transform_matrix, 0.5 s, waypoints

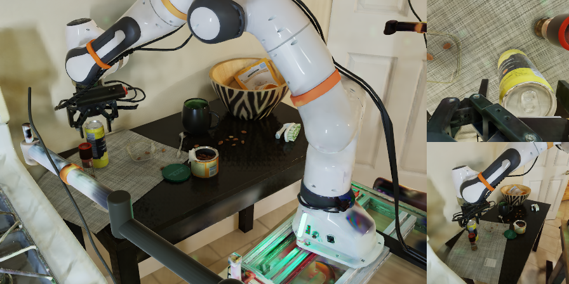R 675 199 121, 0 -1 -100, 34 94 -1, 80. Camera -450 852 845, 59 -61 -52, -72 -69 0
matrix: -0.941 0.338 0.001 0.675 0.338 0.941 -0.007 0.199 -0.004 -0.006 -1.000 0.121; gripper: 0.080

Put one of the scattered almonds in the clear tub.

matrix: -0.942 0.334 -0.007 0.658 0.335 0.942 -0.006 0.173 0.005 -0.008 -1.000 0.194
